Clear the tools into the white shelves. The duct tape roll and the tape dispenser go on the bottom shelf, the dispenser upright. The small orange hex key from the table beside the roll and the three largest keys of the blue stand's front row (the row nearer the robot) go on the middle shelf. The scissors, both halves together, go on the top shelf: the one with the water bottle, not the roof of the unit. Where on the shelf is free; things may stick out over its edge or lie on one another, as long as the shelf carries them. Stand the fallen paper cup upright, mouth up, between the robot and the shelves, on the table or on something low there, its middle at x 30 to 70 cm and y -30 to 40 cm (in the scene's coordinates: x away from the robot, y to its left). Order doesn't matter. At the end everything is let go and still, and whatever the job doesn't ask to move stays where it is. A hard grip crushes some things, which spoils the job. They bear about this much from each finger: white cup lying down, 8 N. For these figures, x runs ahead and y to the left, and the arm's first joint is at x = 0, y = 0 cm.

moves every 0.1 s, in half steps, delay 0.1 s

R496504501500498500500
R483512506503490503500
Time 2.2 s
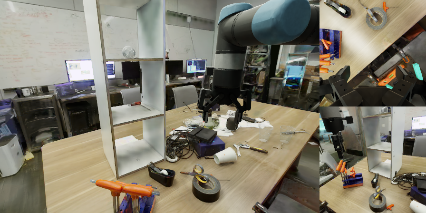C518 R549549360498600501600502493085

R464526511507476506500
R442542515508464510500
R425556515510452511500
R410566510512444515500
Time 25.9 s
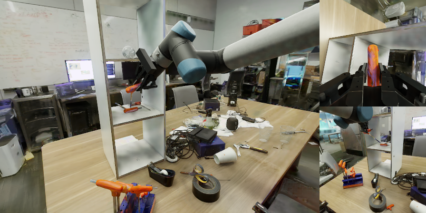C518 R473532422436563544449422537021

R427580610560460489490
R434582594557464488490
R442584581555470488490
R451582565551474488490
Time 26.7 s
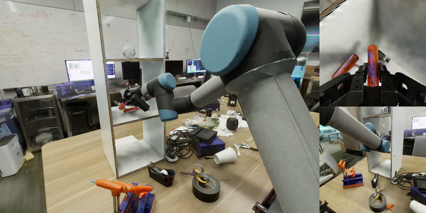C518 R455557449426542552437429468021

R493518505508496497490
R496508501
R497506499
R497504499
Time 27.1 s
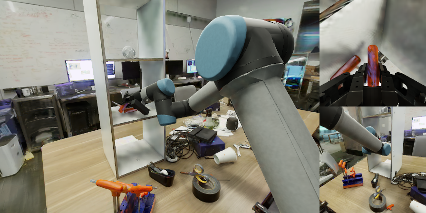C518 R454559449425541553437431465021

R497506499
R499506498
R500504500
hold
hold
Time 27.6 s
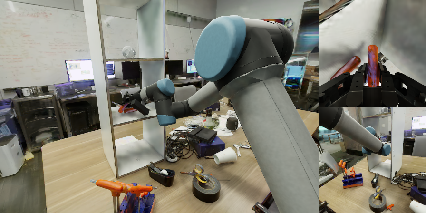C518 R454559449425541552437431465021

hold
R500512500
R500532500
R500540500
R500528500
R500510500
hold
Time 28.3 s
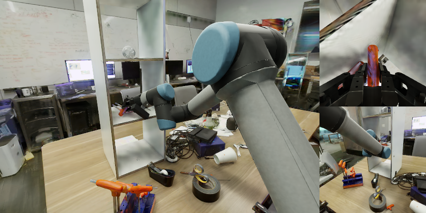C518 R454564449425541552437431465021

hold
hold
R499502498500500500522
R499500498500500500522
R500500500500500500522
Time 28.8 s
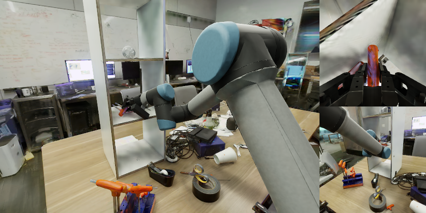C518 R454564449425541552437431465029

R500500500498500501514
hold
hold
R511496494
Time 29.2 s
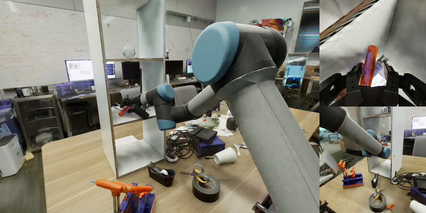C518 R454564449425541552437431465042

R521496488
R524494485
R524490485
R526488484
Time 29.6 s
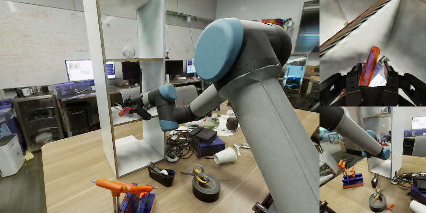C518 R457565447425542552437430466042

R524488485
R530474476
R535460468
R542450459
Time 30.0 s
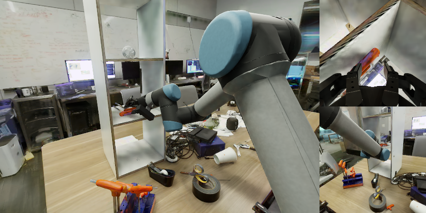C518 R462562443425542552437430466042

R542452459
R528468473
R515482488
R502492499
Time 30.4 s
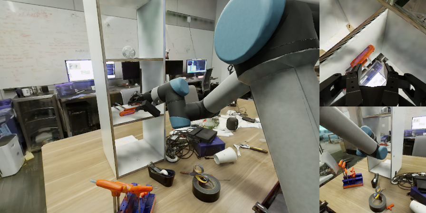C518 R467557437425542552437430465042

R502494499
R502494499
R502494499
R500496500
hold
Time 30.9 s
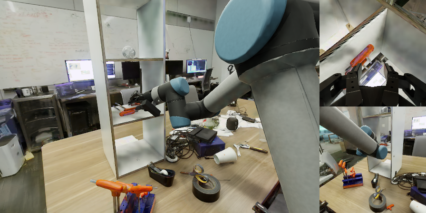C518 R468556437425541552437430465042

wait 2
R501502497
R502506489490502502500
R504514475481506505500
R505522460467510508500
R505532445458514509500
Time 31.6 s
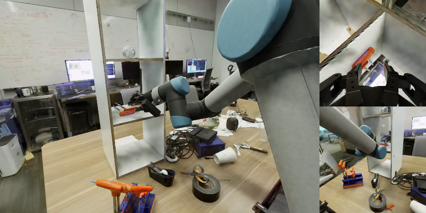C518 R468559434426545550438426475042

R509540431448518508500
R512546417441522509500
R516552405435526509500
R521556394431528508500
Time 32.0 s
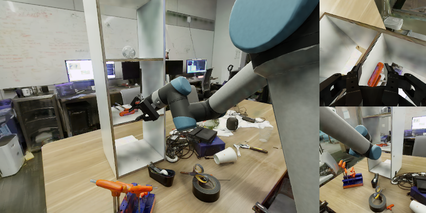C518 R471566420429557541441420510042

R525560387428532507500
R530562378427536503500
R532562373428540501500
R537562369429540498500
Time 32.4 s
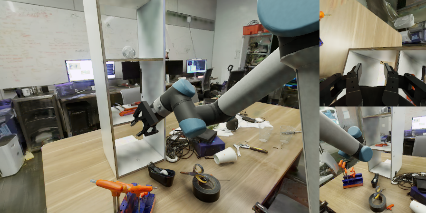C518 R476578399435571527451434557042

R539562369431542498500
R542560370434540494500
R544556375439540490500
R543552384445538490500
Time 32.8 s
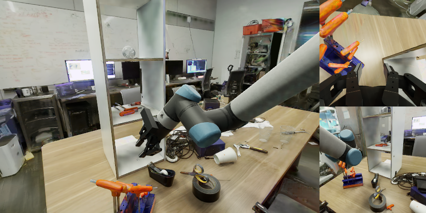C518 R484588376442581511469466589042

R540546394452536490500
R536540406458530490500
R531530421466524489500
R523524440476518492500
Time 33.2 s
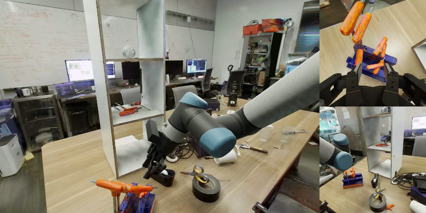C518 R491596359448586499487494599042

R514514463485512495500
R506508483493504498500
R502502493
R501502496
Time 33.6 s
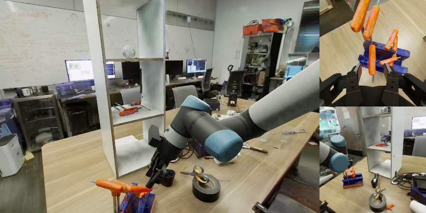C518 R492597355450586496492500600042

hold
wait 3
R489518500
R471550498
R464564496
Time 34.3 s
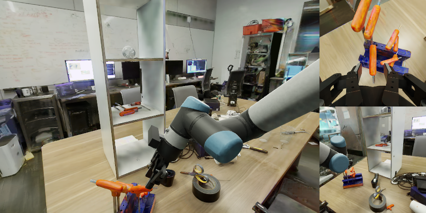C518 R491600355450586496492500600042

R478542497
R494514500
hold
hold
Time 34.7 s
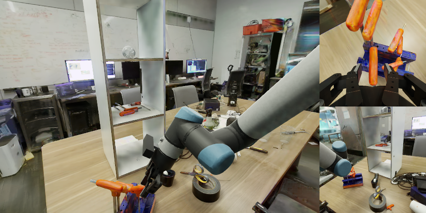C518 R488605354450587496492500600042

hold
R501500502500500500460
R500500500500500500460
R500500500500500500460
R500500500500500500474
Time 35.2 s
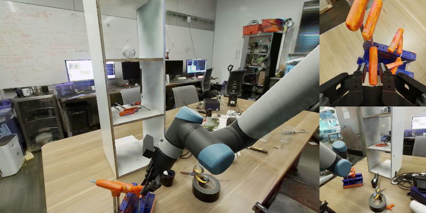C518 R488606354450587496492500600016

R500500500500500500484
R500500500500500500484
R500500500500500500484
hold
R500488500
R500478500
R500430500
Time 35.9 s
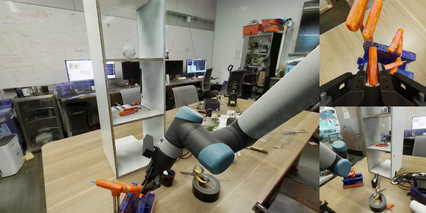C518 R488604354450587495492501600016

R501392502
R499360503
R499360503
R498360501
